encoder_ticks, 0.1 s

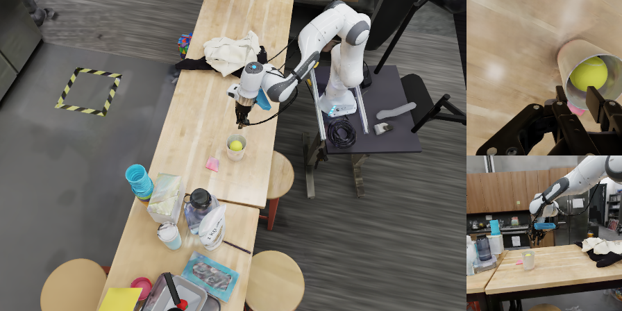R joints 9 6 20 -113 3 132 13, 552 307 188, 14 15 -98, -25 96 11, 29. Camera 629 1153 1527, -3 -45 -89, -100 3 2
2149,2113,2271,758,2077,3547,2191,29

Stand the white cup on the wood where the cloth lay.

2159,2139,2270,787,2044,3539,2229,29
